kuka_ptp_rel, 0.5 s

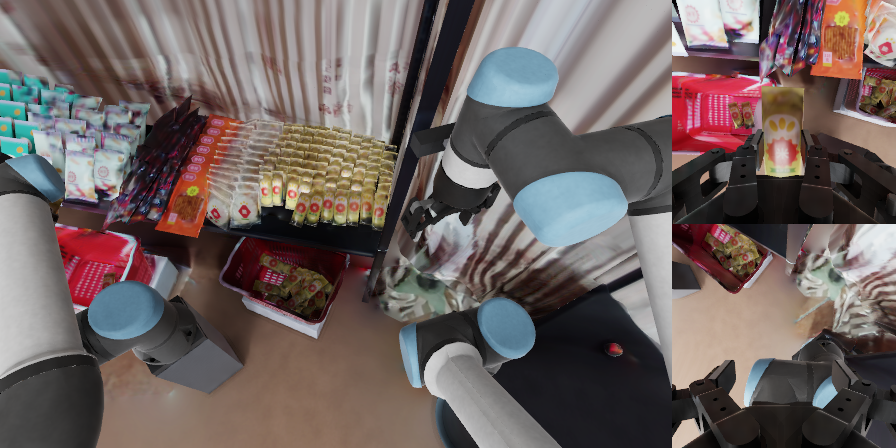R joints -226 -133 107 -62 -90 -5, 108 -204 876, -3 -1 -100, 37 -93 0, 85. L joints -97 -129 133 -104 -102 38, 175 594 726, 27 -8 -96, -8 -99 6, 32. Camera -193 -31 1397, 50 0 -87, 4 -100 2

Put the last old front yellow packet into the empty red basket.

L: PTP_REL {A1 0.54, A2 -0.24, A3 -0.01, A4 0.27, A5 -0.11, A6 0.52}
L: GRIP(31.9)
